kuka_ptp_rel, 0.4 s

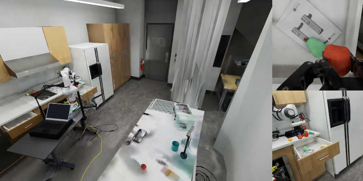R joints 56 12 -29 -124 7 135 -54, 255 -501 259, 0 -2 -100, 23 97 -2, 39. Camera -1600 1720 1543, 19 -86 -48, -98 -21 0

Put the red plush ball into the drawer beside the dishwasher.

PTP_REL {A1 3.21, A2 -5.83, A3 1.09, A4 -4.64, A5 -4.01, A6 -0.40, A7 6.95}
GRIP(0.3)
